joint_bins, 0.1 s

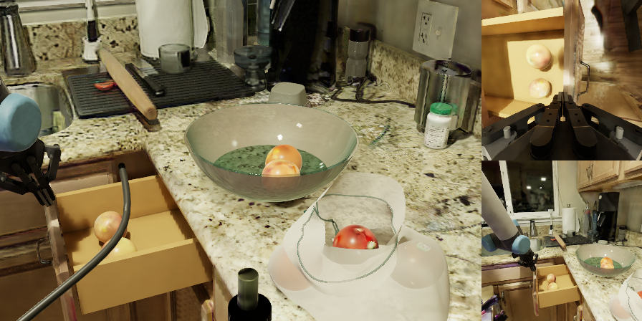R joints -150 -72 135 -166 -103 136, 356 298 -16, 29 -9 -95, -91 28 -31, 1. Camera 80 -570 488, 57 68 -46, 77 -64 0

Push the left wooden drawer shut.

133 131 131 119 121 132 1
